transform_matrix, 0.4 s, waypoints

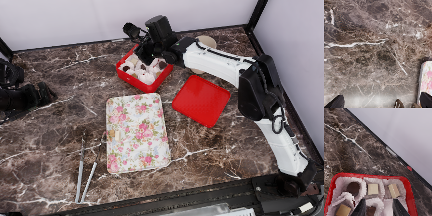R 549 -2 136, 67 50 -54, 70 -68 24, 35. L 359 331 141, 44 -21 -88, 14 -95 29, 95. Camera -35 4 716, 48 -8 -88, -16 -99 0
right matrix: 0.249 0.697 0.672 0.549 0.540 -0.676 0.501 -0.002 0.804 0.238 -0.545 0.136; gripper: 0.035
left matrix: 0.889 0.143 0.436 0.359 0.253 -0.945 -0.206 0.331 0.382 0.294 -0.876 0.141; gripper: 0.095

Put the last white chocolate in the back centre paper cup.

right matrix: 0.203 0.925 0.322 0.378 0.775 -0.353 0.525 0.046 0.599 0.144 -0.788 0.128; gripper: 0.059
left matrix: 0.889 0.143 0.436 0.359 0.253 -0.945 -0.206 0.331 0.382 0.293 -0.876 0.141
